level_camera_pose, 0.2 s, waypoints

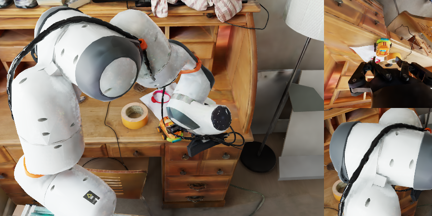R 66 836 688, -28 77 57, -90 0 -44, 71. Camera 957, 0 73 68, 100 0 0
R517709422472577557410500456071

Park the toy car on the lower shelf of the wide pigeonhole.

R515718425474578557409500458071
